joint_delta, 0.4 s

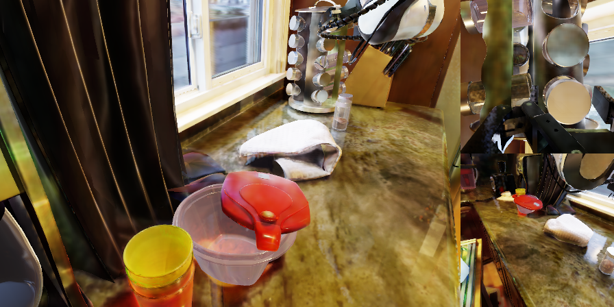R joints -17 8 -8 -128 0 201 1, 664 -311 295, 80 -40 -44, 44 90 -1, 61. Camera 211 599 371, 62 -63 -47, -72 -70 -1

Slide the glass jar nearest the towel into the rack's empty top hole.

R517457492453526504474526
